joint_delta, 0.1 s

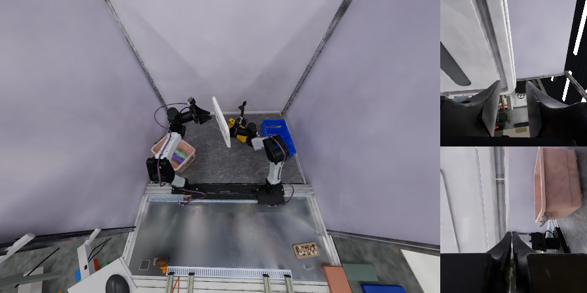R joints 21 114 59 60 -56 98, 363 11 226, 20 98 7, -5 8 -100, 3. L joints -6 85 72 32 67 -103, 330 102 440, 27 -95 14, -11 11 99, 34. Camera -164 12 955, 49 4 -87, 1 -100 -4

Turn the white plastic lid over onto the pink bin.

R500496500501506497497 L499515497488484506499
